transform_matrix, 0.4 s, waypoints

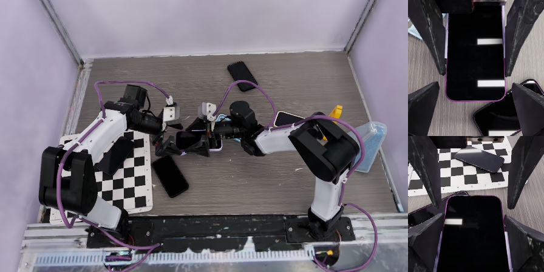R 266 85 125, 1 99 -12, 100 -1 -1, 75. L 266 114 130, -1 -85 -52, -100 0 1, 89. Camera -202 12 948, 50 3 -86, -2 -100 -4
right matrix: 0.012 1.000 0.007 0.266 0.118 -0.009 0.993 0.085 0.993 -0.011 -0.118 0.125; gripper: 0.075
left matrix: 0.007 -1.000 -0.008 0.266 -0.519 0.004 -0.855 0.114 0.855 0.010 -0.519 0.130; gripper: 0.089

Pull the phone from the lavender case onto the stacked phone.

right matrix: 0.022 1.000 0.001 0.265 0.115 -0.004 0.993 0.084 0.993 -0.022 -0.115 0.121; gripper: 0.065
left matrix: 0.012 -1.000 -0.012 0.264 -0.515 0.004 -0.857 0.114 0.857 0.017 -0.515 0.125
